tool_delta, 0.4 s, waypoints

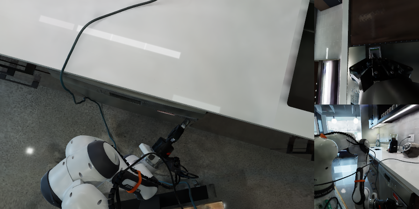R 121 1255 115, 65 -23 73, 5 97 26, 0. Camera 1074, 0 99 15, 100 0 0

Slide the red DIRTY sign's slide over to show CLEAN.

R440510485503499499501
